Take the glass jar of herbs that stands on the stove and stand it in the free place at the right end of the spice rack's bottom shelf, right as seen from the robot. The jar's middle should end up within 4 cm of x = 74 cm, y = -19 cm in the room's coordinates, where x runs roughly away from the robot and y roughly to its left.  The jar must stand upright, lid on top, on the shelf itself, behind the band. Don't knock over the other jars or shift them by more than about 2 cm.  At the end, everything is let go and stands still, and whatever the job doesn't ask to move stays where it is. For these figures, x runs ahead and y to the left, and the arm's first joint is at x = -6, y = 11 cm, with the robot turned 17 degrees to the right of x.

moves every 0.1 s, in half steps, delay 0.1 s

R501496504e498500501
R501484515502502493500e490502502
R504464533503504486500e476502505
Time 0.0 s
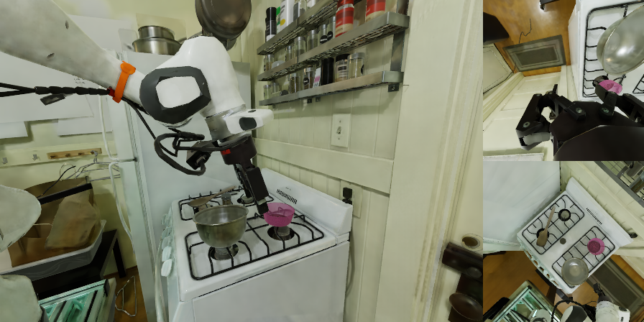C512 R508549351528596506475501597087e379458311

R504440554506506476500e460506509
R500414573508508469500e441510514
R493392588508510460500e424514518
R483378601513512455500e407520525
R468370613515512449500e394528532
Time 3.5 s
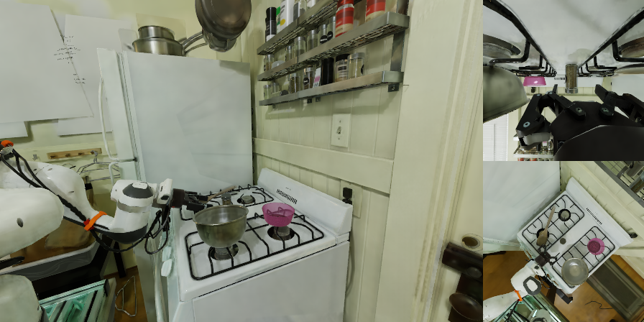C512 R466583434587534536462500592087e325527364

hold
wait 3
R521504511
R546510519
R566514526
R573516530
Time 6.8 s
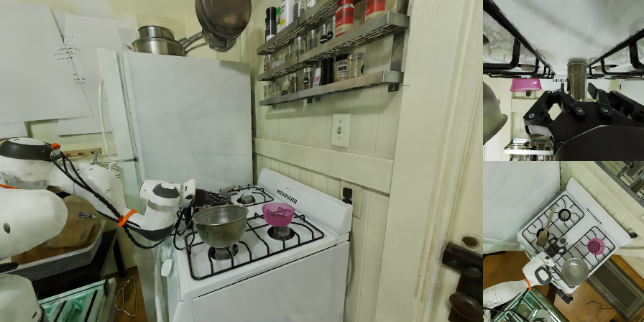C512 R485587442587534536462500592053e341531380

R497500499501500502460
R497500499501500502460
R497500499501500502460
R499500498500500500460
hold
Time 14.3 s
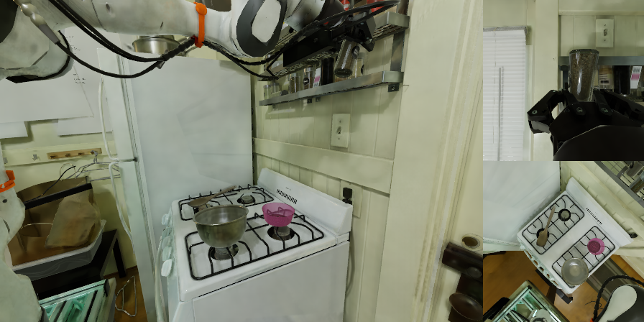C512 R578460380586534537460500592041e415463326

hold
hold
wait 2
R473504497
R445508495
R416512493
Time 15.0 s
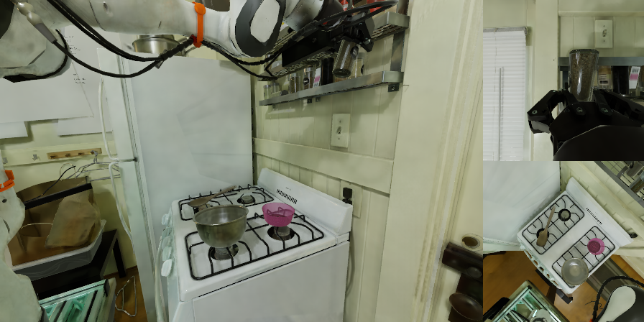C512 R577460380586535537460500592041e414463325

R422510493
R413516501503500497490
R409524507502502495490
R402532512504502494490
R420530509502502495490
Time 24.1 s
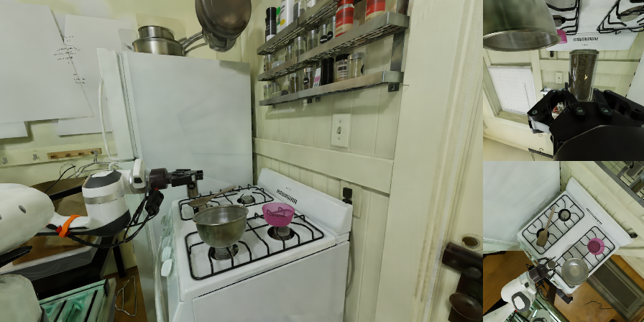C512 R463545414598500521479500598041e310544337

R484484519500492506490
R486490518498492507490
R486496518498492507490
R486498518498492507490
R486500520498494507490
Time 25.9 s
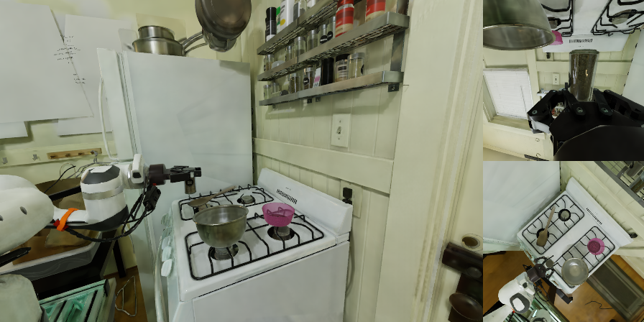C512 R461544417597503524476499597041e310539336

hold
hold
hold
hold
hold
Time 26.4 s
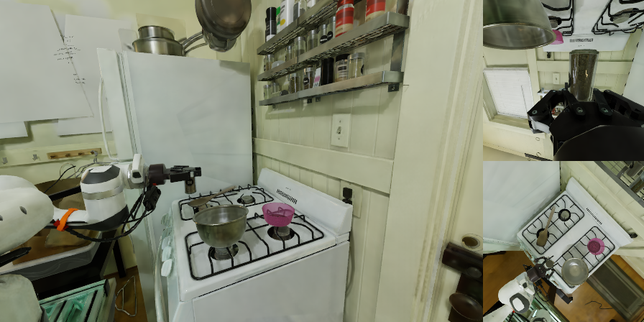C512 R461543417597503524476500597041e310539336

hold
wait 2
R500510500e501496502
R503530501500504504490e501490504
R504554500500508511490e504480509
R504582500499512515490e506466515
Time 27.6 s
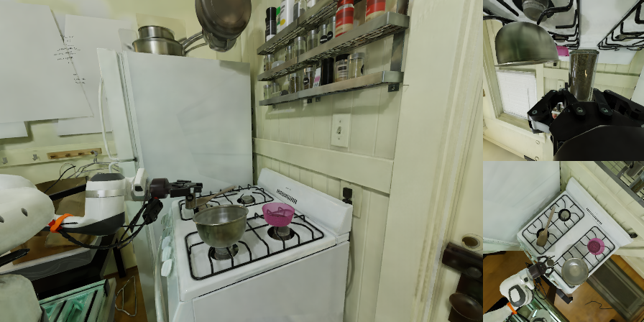C512 R461560415599507513486505599041e310534337

R483598513505514509490e530410544
R480582520508508505490e531412542
R478566526510504503490e532416539
R478552527511500502490e532422535
R480542525512500504490e528432530
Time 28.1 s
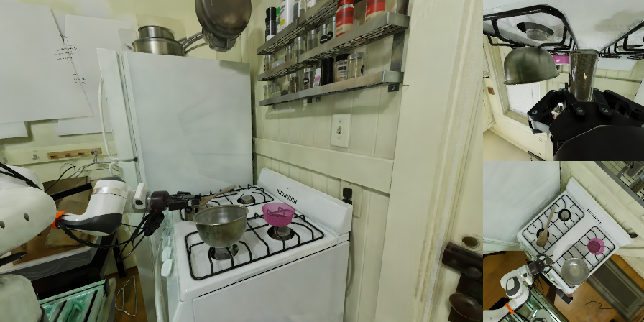C512 R457572418600504509491505599041e313524342

R486536518511500507490e524444525
R491534510507502508490e521456522
R497532503505502509490
R500532500505502509490
R501530497504502509490
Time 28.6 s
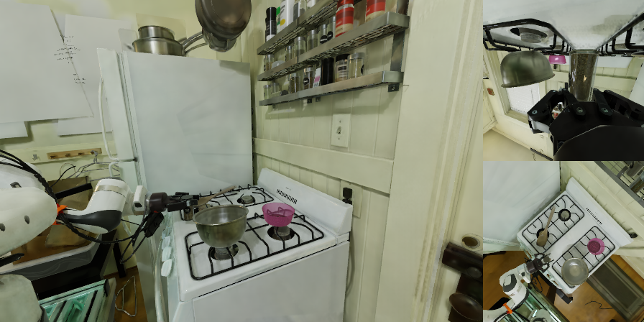C512 R455573421599501510490502599041e315519344

R501530497504502509490
R501530497504502509490
R501526497504502509490
R502518499503502507490
R500510500
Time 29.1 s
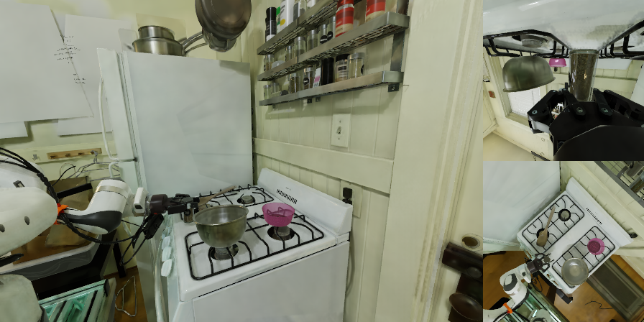C512 R455576421599504510490500600041e316517345

hold
hold
hold
R500496500
R500496500
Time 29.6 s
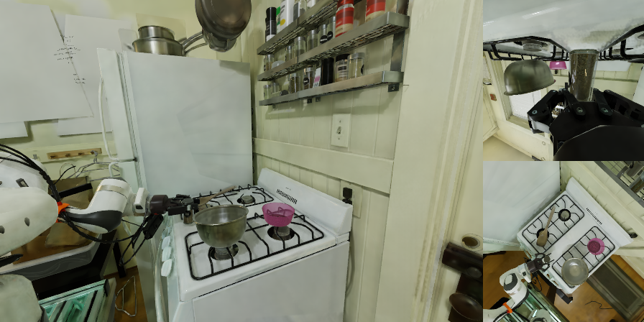C512 R455577421599506509491500600041e317515346

R500496500
R500496500
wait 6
R500504500
R498510501
R498510501
R498512501
R501514502
R501514502
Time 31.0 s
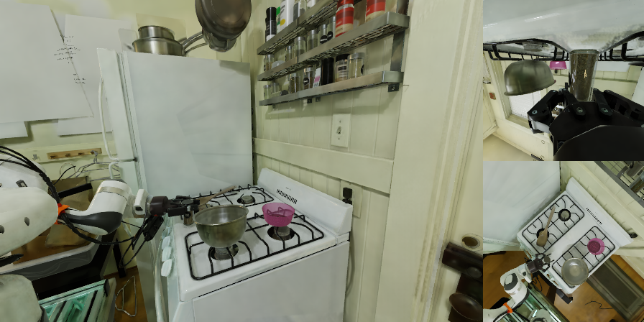C512 R455578421599505509491501600041e316517346

R501514502
R503512503
R503512503
R505512502
R505512502
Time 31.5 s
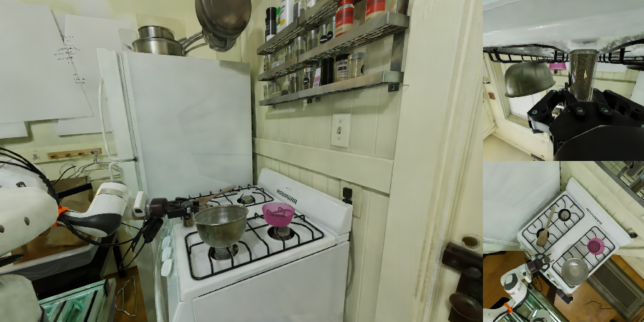C512 R455580421599505510490501599041e316518346

R505512502
R505510502
R507508502
R507508502
R507508502
R507506502
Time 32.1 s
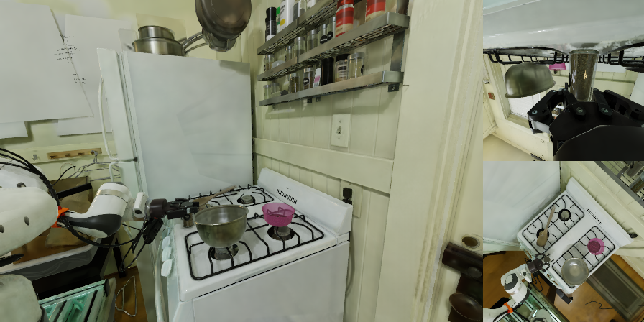C512 R455580421599504510490501599041e316518346

R504506500
R502504499
hold
R497504499
R497504499
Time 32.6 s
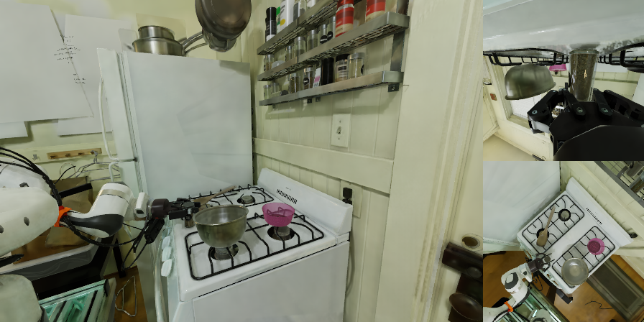C512 R456581421599505509491500600041e317518347

R497504499
R498504501
R498502501
R498502501
R498502501
R498502501
R498502501
R498502501
R498502501
R498502501
R498502501
R497502499
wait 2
R497502499498500501525
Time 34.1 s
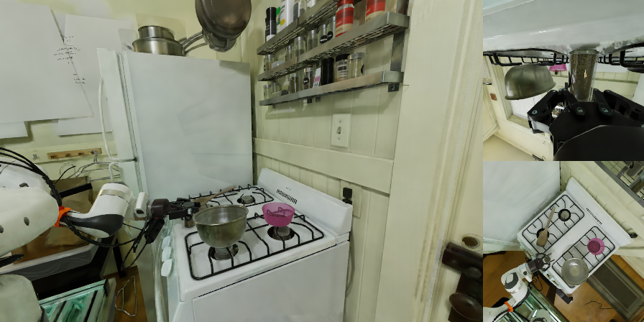C512 R456581421599505509491500600041e317518347

R497500499500500500525
R484508497498500511525
R475510497498500518518
R478506493498502518509
R478506487500504522500
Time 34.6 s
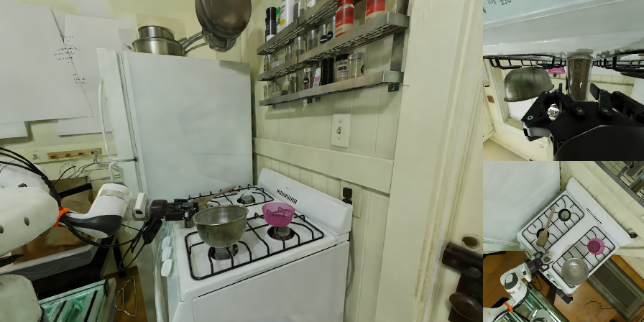C512 R452584423599510511489501599066e317516347

R483506483498504524500
R487506482499504526500
R488506479499506526500
R492502479500506522500
R492504479498506522500
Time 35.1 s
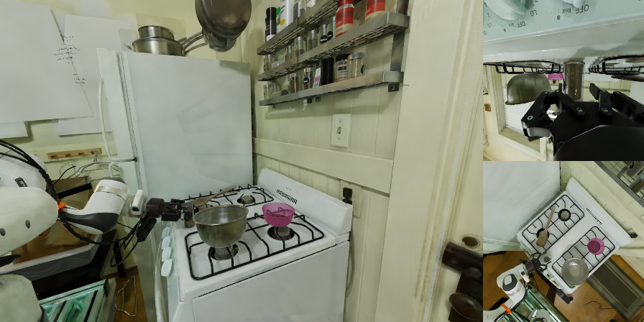C512 R449586423597521511489500599066e319509346

R495508481498504524500
R495508481498504524500
R499504481498504518500
R504500481499506513500
R506496483499506509500
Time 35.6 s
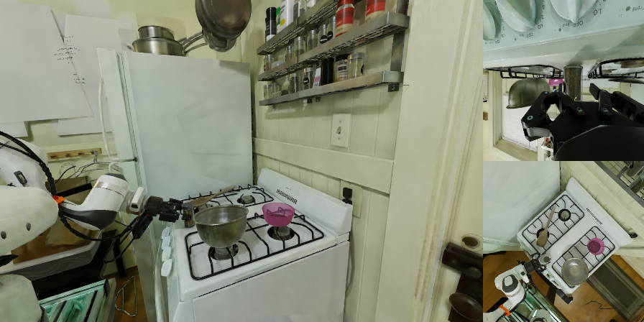C512 R447588422594532511489500599066e323501345

R507494485500504504500
R509492484
R511492485
R510492488
R505494492
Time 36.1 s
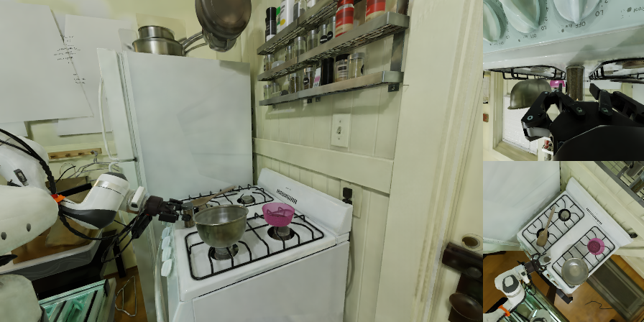C512 R447588421594533509490500599066e324499345

R500496496
hold
hold
hold
R501496502
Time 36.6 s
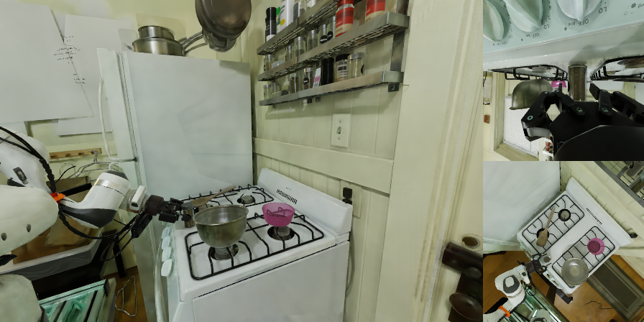C512 R448588420593535509491500600066e325497345

R501496502
R501496502
hold
hold
hold
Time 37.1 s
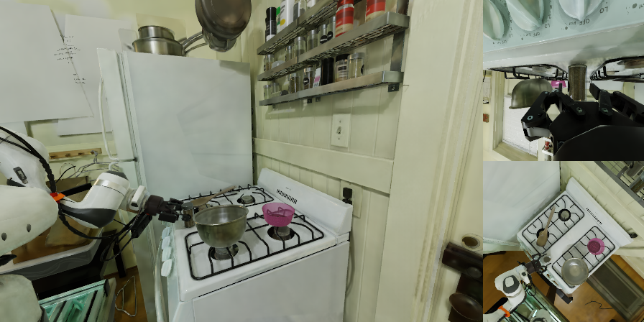C512 R448588420593534509490501600066e325497345

hold
hold
R503498503502500499492
R507498502502500499492
R507498502502500499460
R505500502502500499460
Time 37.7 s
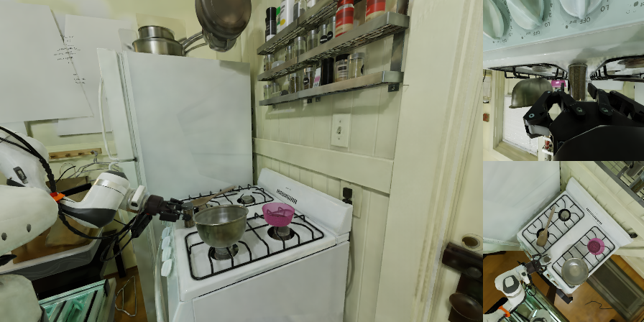C512 R448588420594534509491501600057e325497345

R505502502502500499460
R505502502502500499460
R505502502500500500460
R503502503500500500460
R503502503500500500460
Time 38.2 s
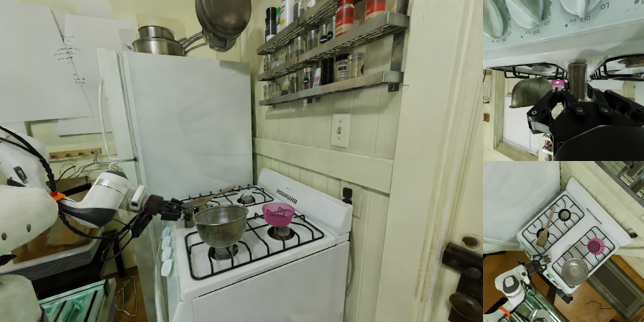C512 R448587420594534509491500600044e325497345

R503502503
R503502503
R503502503
R501502504
R500502504
R498502505
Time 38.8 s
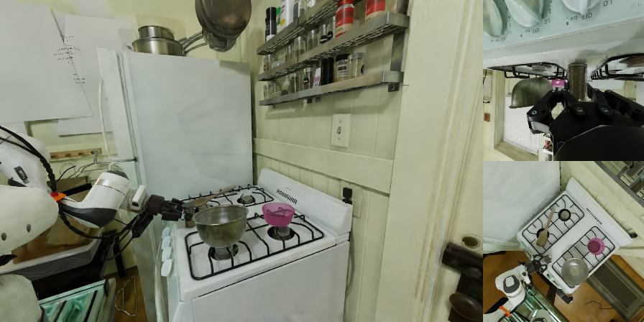C512 R449587420594534508491500600044e325497345

R497502503
hold
hold
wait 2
R504452499
R507404495
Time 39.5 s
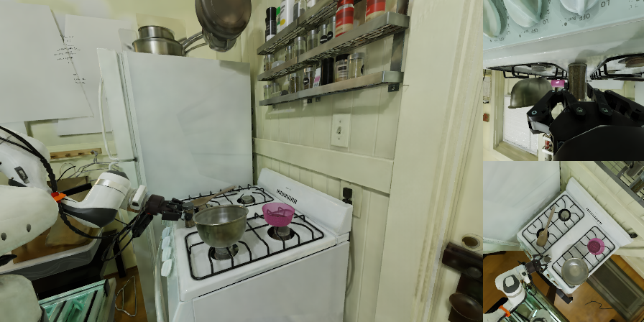C512 R449587421594534509491500600044e325497344

R517358489
R521338477
R529348457494502507490
R537364445493500509490
R549376438491498510490
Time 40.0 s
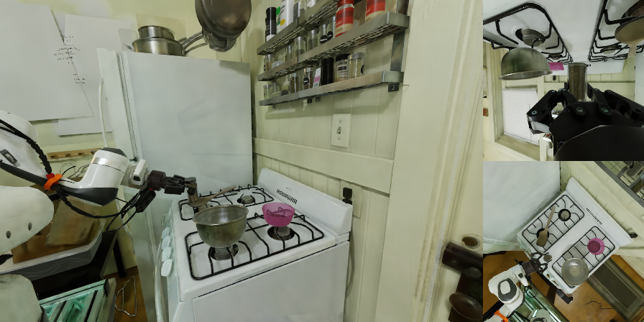C512 R454559423595529511489497599044e327490335

R558382439491494510490
R567388440491492510490
R573394444491490510490
R579400444493488509490
R585404447493488509490
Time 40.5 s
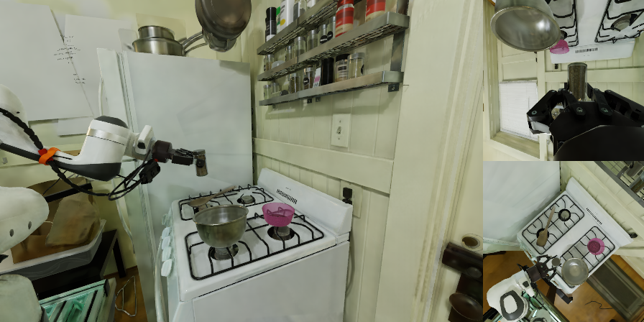C512 R468531414594530513487497599044e332481324

R589408447493488509490
R597410450493486509490
R607412455492486507490
R617414458494486507490
R626418459495486508490
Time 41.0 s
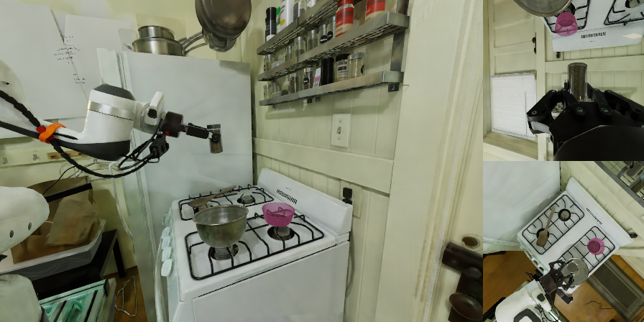C512 R484510404593530519481498598044e338475321

R629420462495486508490
R634424464495486508490
R637428467495486508490
R642434469495484508490
R644438473495484508490
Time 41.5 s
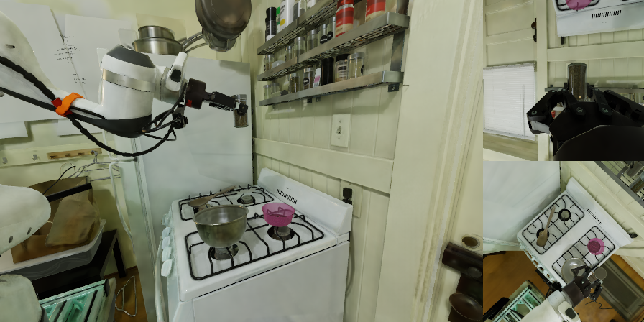C512 R506490393593530523476499597044e354466319

R630454483495484510490
R617468494497484510490
R603480501497484508490
R580494508497488508490
R578494507496488506490
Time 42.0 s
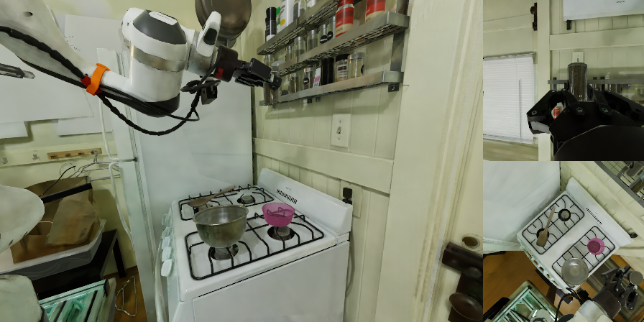C512 R527476385591531528471499596044e372459312

R581492506496488506490
R591486502496488506490
R579494504496490506490
R584498507496490506490
R587500510494490507490
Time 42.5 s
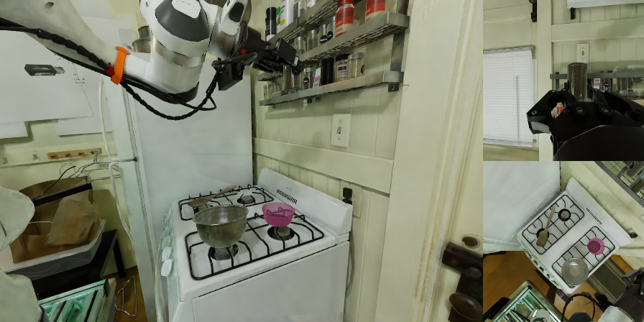C512 R539469381590531531468499595044e384458309

R595496509494488507490
R583502511494490507490
R587504514491490505490
R590506517491490505490
R594504518489490506490
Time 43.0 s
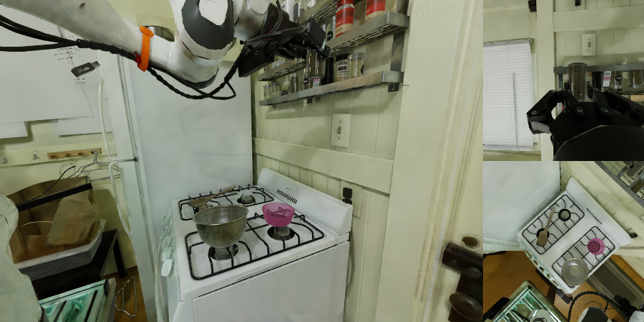C512 R553462377589530535464497593044e395458310

R583508522489492506490
R578510530489492506490
R570516538491494505490
R562518540491494505490
R556522541491494504490
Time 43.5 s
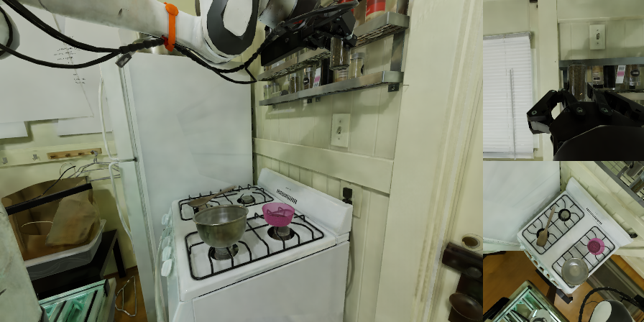C512 R566458375588531537463497593044e404459316

R549524539491494504490
R541526536491494505490
R536528533491494505490
R533528530491494505490
R531530527491496505490
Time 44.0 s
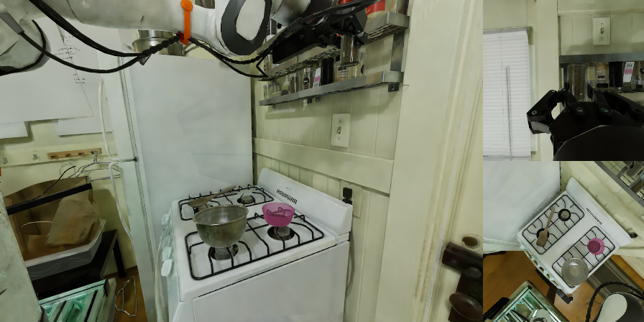C512 R572457377588531537462498592044e409461323

R531530527491496505490
R528532528491494505490
R521534528492494507490
R515534528494494507490
R511536530494494507490
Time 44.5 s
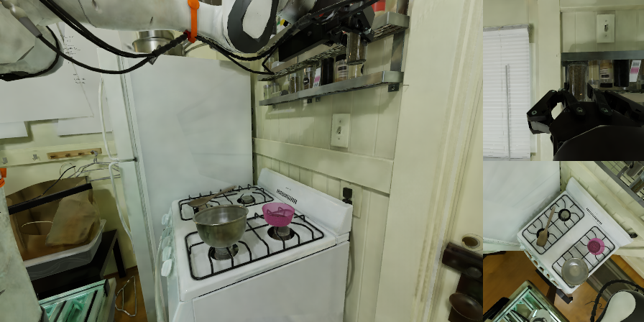C512 R575456376588531536463499593044e411462325

R509536529494494507490
R507538529494494507490
R507530525495494504490
R505520519
R501508513
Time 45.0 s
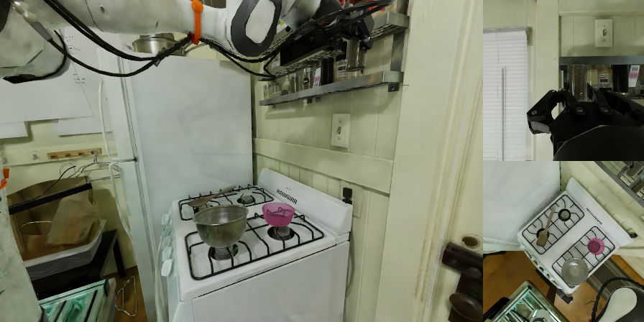C512 R576460379586534537461499592044e413462327

R498500505
R496496500
R495496498
R496498495
R496500495
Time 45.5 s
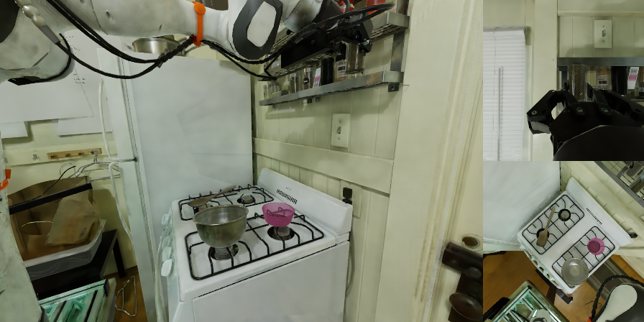C512 R577460380586534538460500592044e414463328

R496500495
R497500497
R497502497
R497502497
R497504497
R497504497
R497504499
R497504499
R497504499
R497504499
hold
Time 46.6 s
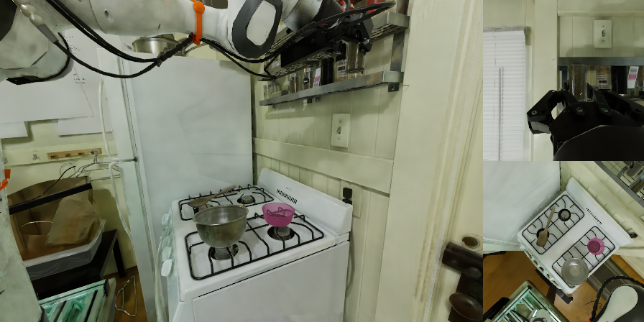C512 R577460380586534538460500592044e413463328

hold
hold
hold
hold
hold
hold
